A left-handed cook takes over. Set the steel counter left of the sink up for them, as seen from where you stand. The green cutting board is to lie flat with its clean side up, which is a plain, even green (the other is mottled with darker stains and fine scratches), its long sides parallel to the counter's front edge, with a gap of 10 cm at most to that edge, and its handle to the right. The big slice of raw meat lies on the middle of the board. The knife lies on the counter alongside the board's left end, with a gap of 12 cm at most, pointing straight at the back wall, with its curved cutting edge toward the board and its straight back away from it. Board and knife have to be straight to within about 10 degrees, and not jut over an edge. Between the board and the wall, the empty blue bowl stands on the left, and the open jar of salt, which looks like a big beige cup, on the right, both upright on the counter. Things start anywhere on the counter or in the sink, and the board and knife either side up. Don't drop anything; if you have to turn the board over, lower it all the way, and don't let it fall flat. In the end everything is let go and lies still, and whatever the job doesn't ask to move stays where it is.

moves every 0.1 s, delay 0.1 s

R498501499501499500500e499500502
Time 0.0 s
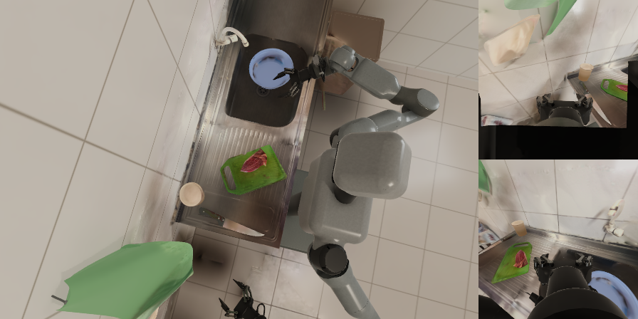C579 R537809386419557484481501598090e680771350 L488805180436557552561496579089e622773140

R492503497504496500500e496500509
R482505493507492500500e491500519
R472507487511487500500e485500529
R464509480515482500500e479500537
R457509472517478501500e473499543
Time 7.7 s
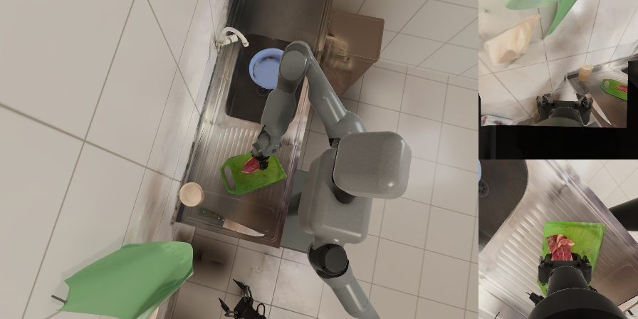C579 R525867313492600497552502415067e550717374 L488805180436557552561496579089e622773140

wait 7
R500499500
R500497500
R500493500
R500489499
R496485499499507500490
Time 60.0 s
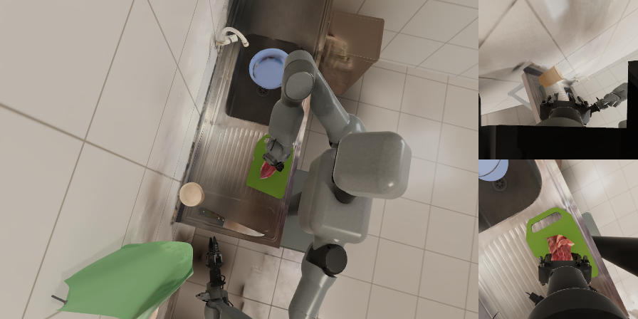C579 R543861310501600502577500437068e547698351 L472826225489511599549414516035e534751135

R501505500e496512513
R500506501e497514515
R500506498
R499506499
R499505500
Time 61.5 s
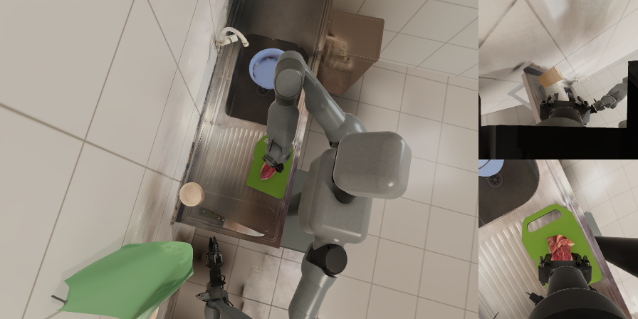C579 R544867310502600502578500437068e542708358 L472826225489511599549414516035e534751135

hold
hold
R499501501500500500514
R499501501500500500514
R499501501500500500513
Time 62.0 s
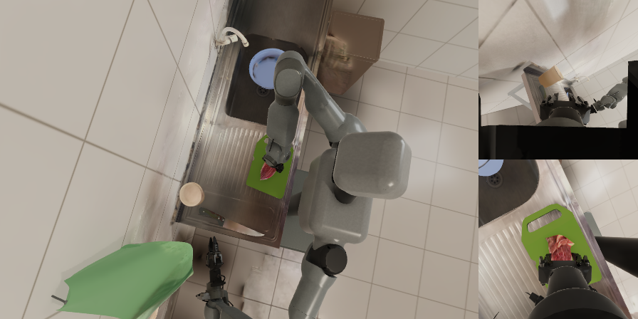C579 R544867310501600502578500437073e542708358 L472826225489511599549414516035e534751135

R501500500500500500505
hold
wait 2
R501492500
R501484500
R486472495499508500500
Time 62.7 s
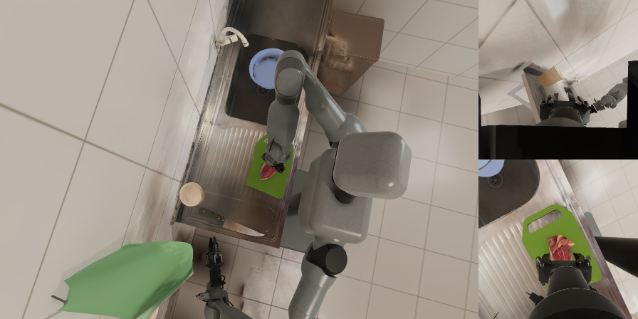C579 R544866310502600502578500437082e543706358 L472826225489511599549414516035e534751135

R471463490499516500500
R455462487499518502500e522468486
R451464486499518503500e517471480
R451466488500517503500
R452466487500517502500
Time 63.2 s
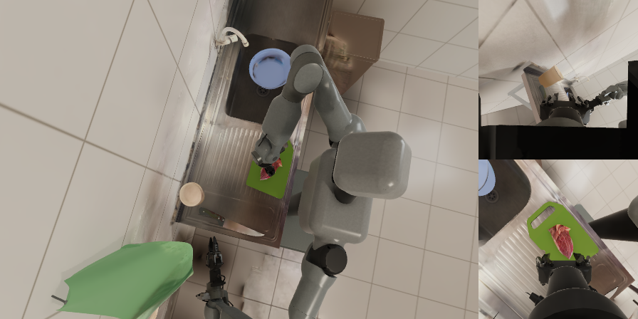C579 R531850304504600499556497417082e552695353 L472826225489511599549414516035e534751135

R453466487500518502500
R453466487500518502500
R454466487500517502500
R453466487501517502500e500494486
R453466488501517502500e497498490
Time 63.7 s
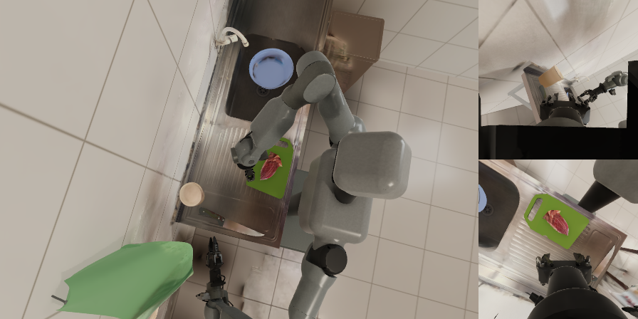C579 R511834298503600498526497403082e555687343 L472826225489511599549414516035e534751135

R455467484499517502500
R472480491499510501500
R488492498e498500497
Re498502504
R500500498
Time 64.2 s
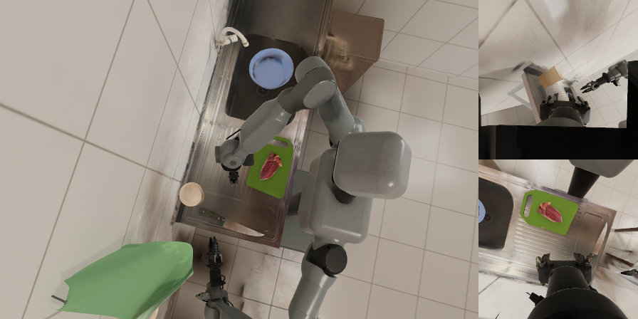C579 R498824294501600497508497400082e555686339 L472826225489511599549414516035e534751135

R499500498
hold
hold
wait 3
R494500497501500501500e497502500
R479502490501501505500e488510503
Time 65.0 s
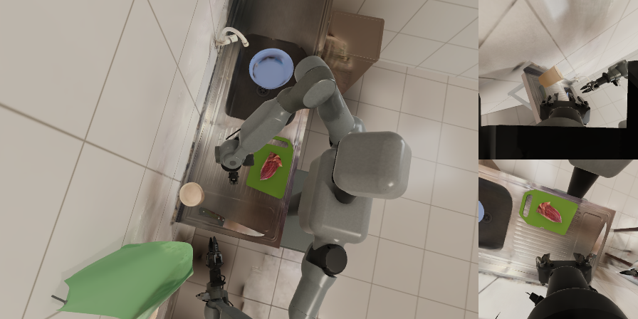C579 R497824293501600497508497400082e553687340 L472826225489511599549414516035e534751135

R460504479500502508500e476521507
R447504470499505510500e465534510
R439503465497511511500e459545513
R440502465495516508500e457555514
R446504473494521504500e458564513
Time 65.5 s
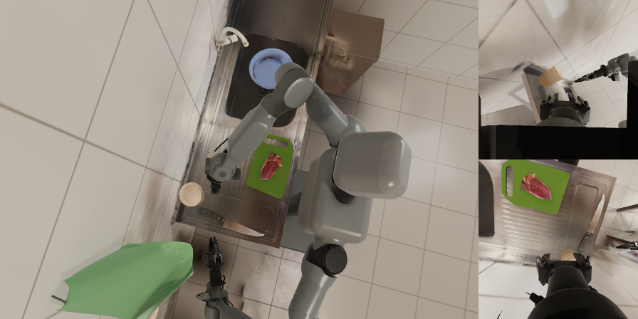C579 R472824282484599499495498400082e540701343 L472826225489511599549414516035e534751135

R457508483493526500500e463568512
R472514493493529494500e470569511
R487518501493529490500e477566509
R497521505493526488500e485557507
R504519506494520488500e491544505
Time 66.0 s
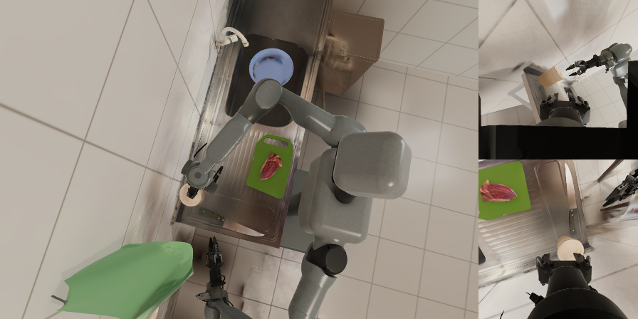C579 R456829278488599498449492414082e525731348 L472826225489511599549414516035e534751135

R505513505496513491500e495528503
R503506501498505496500e498513501
hold
hold
hold
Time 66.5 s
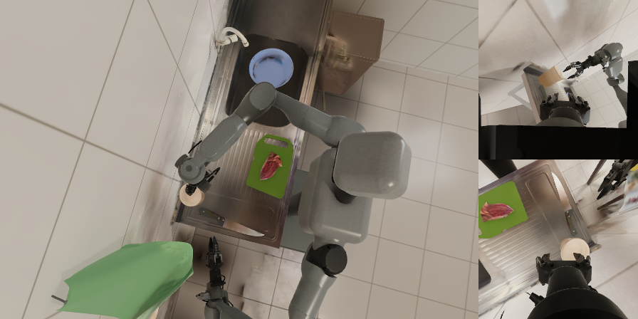C579 R458833279498600494436494423082e523742349 L472826225489511599549414516035e534751135

hold
R498502500500500500463
R497503499500500500463
R497503499500500501473e500487494
R498504498500499501492e500483493
R497502501
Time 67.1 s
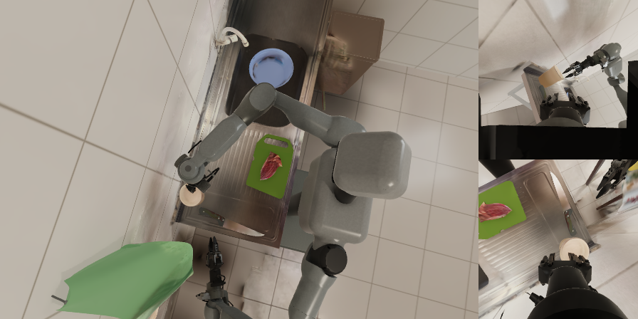C579 R457834278498600493436493424046e523740349 L472826225489511599549414516035e534751135

R498502499
R499503498
R499504499e500490494
R500506499e500488493
R499504501
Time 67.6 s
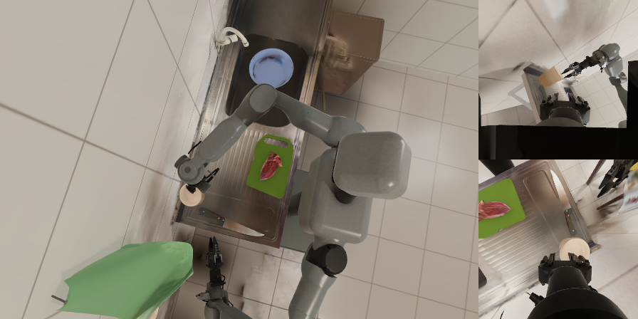C579 R457836278498600494436493423046e523737347 L472826225489511599549414516035e534751135

R499503500
R500504499
R500505499
R500506499e499495495
R500506499e499495494
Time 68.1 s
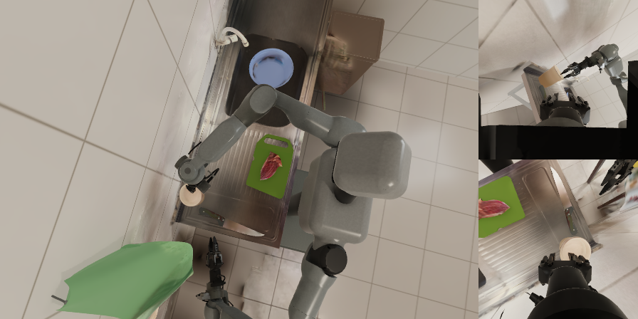C579 R457838278497600494436494423046e523736346 L472826225489511599549414516035e534751135

R499504501
R499504500
R500504499
R500504499
R500503499
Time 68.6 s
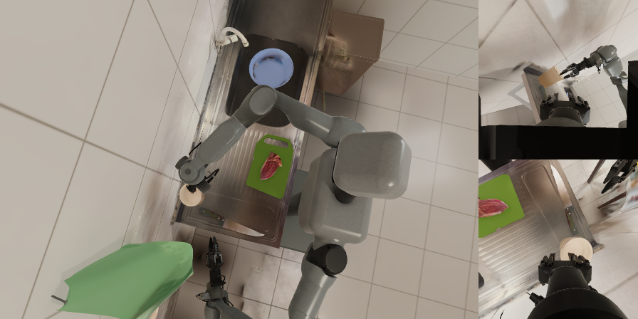C579 R457840278497600494436494423046e522735345 L472826225489511599549414516035e534751135

R500503499
R500503499
R500503500
R500503500
R500503499
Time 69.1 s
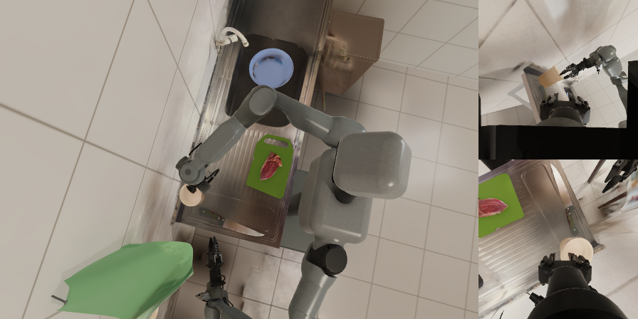C579 R457841278497600494436494423046e522735345 L472826225489511599549414516035e534751135

R500504499e499497496
R500504499
R499502500
R499502500
R500502500
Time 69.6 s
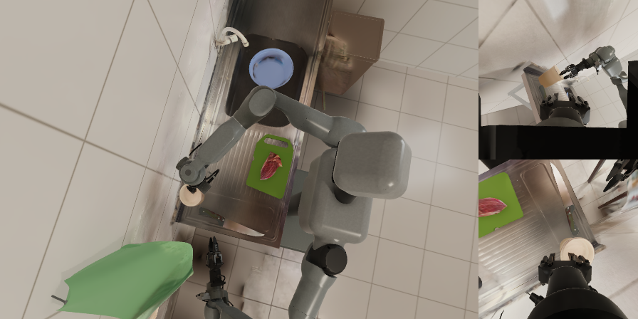C579 R456842278497600494436494423046e522735345 L472826225489511599549414516035e534751135

R500502500
R500500500
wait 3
R500500500500500500460
R500500500500500500460
R500501500500500500466
R501500500500500500485
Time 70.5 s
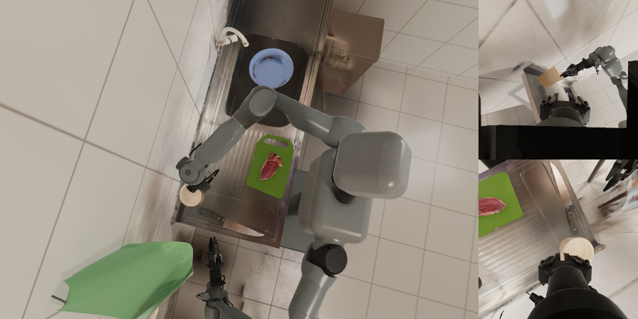C579 R456842278497600494436494423010e522735344 L472826225489511599549414516035e534751135

hold
hold
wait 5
R499494499
R499489499
R507479501500506500496
